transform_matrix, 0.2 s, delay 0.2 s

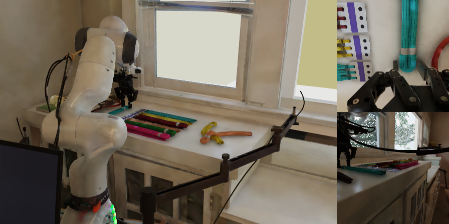R 696 148 17, 0 0 -100, 28 96 0, 42. Camera -790 -459 513, 92 24 -32, 25 -97 1
matrix: -0.960 0.282 -0.003 0.696 0.282 0.960 -0.002 0.148 0.003 -0.002 -1.000 0.017; gripper: 0.042

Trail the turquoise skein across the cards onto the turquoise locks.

matrix: -0.959 0.283 0.000 0.695 0.283 0.959 -0.003 0.148 -0.001 -0.003 -1.000 0.018
